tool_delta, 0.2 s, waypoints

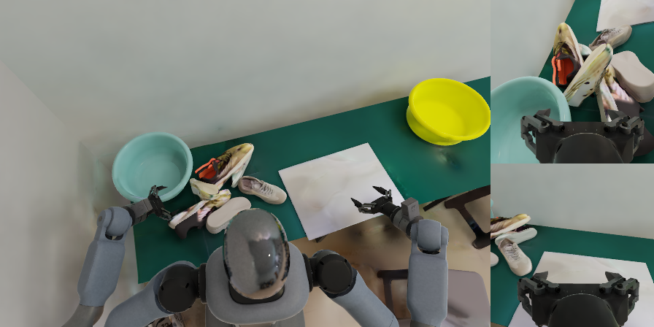R 440 1062 427, -37 59 72, 89 0 46, 103. L -319 1131 432, 41 73 55, 48 34 -81, 103. Camera 1331, -1 89 46, 100 2 0

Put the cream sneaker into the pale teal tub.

L510497510488496520500
